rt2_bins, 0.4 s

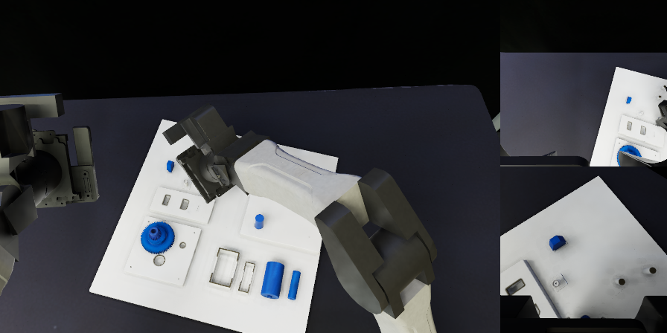R 411 40 24, 44 31 -85, 58 -82 0, 36. L 337 251 219, 71 1 -70, -1 -100 -2, 73. Camera 2 10 820, 49 -5 -87, -9 -100 0

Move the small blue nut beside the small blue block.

0 128 128 128 128 128 128 141 128 128 128 128 128 128 3
